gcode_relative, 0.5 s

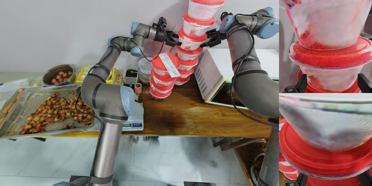R 799 -355 372, 13 84 -52, 99 -15 0, 88. L 807 -233 383, 0 -97 -23, -100 1 -2, 88. Camera 80 -4 767, 60 4 -80, 4 -100 -2

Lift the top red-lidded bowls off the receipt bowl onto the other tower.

T1 G91 G1 X-0.2 Y0.0 Z-5.0
T2 G91 G1 X0.0 Y0.8 Z-5.6
